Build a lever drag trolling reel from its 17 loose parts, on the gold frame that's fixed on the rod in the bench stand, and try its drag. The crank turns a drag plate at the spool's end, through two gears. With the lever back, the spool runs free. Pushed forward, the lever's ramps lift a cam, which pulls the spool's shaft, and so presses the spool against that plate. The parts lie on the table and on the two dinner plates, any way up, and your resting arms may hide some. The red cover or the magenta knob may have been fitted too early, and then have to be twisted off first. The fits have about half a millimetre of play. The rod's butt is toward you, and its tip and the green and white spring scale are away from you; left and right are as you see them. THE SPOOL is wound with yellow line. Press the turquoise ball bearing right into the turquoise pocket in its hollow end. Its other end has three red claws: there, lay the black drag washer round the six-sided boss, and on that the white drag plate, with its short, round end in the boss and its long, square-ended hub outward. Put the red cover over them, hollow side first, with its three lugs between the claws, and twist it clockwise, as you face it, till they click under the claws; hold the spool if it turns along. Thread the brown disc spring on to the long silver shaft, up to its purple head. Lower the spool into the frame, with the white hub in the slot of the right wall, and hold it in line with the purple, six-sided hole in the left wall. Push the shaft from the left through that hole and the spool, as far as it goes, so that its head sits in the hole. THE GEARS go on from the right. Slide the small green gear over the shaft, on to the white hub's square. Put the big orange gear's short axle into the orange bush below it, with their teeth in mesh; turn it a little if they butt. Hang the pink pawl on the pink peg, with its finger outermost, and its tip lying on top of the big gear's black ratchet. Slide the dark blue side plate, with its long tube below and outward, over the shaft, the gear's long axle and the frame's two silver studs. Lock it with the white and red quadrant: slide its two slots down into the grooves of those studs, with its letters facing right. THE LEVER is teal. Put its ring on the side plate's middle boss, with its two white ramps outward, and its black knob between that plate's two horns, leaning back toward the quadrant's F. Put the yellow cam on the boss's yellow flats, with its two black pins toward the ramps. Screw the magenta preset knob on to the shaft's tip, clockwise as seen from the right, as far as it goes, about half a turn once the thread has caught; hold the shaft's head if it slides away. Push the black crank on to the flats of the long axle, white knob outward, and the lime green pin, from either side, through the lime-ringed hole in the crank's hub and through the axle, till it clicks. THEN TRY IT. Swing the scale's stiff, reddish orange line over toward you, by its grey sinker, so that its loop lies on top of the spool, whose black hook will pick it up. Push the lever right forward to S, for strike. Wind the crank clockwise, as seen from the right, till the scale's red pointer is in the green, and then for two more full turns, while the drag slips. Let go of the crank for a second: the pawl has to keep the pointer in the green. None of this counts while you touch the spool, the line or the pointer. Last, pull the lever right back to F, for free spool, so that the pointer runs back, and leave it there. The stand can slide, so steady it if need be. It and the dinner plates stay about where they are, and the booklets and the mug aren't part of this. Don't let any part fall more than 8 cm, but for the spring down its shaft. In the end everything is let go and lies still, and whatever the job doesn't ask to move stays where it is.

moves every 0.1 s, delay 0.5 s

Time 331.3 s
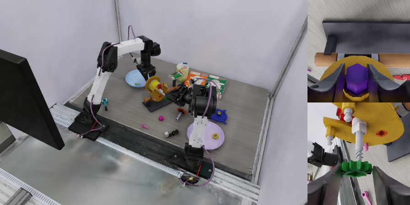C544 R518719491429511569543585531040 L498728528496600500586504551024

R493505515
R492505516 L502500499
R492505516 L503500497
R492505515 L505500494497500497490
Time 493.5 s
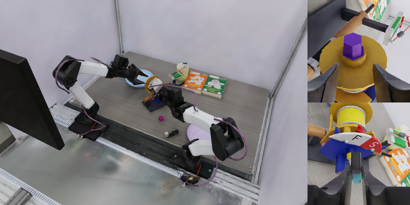C544 R510703481462520590568440542011 L493714525570553548547415525039

R493500510504500498490
R492498510504500499490
R493494508505500499490
R494491507505500500490
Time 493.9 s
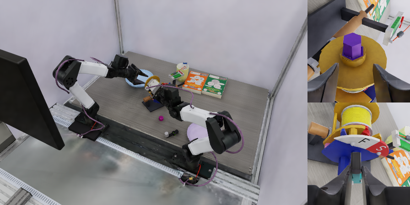C544 R508707483462523589565438544012 L493714525570553548547415525039

R495489506506500500490
R496488505506500501490
R496489505505500501490
R496489505505500501490
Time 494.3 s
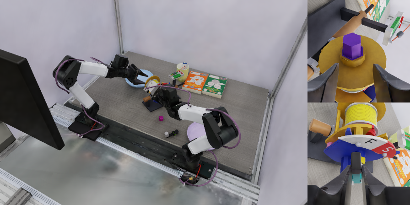C544 R507710484462526589563437545012 L493714525570553548547415525039

R497491504504500500490
R498493503503500500490
R499494502
R500497501
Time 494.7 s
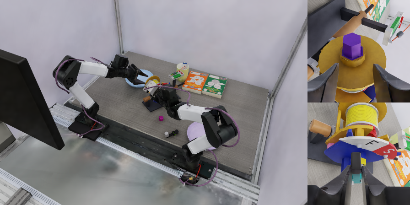C544 R506710485462525589563436545012 L493714525570553548547415525039

hold
hold
R500502499
R500502499
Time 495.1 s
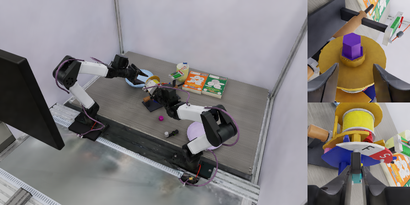C544 R506707486462521590563435543012 L493714525570553548547415525039

R500502500
R500502500
R500502500
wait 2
R498501500
R497502501500501500490
R496501502
R497501503
R498498504
R499495504
R499495503
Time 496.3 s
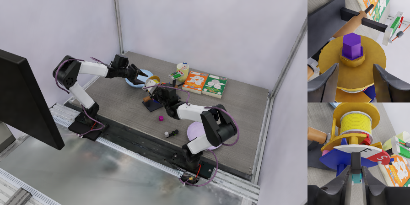C544 R505707486462521590563435542011 L493714525570553548547415525039

R499494502
R499495502
R499495502
R499495502
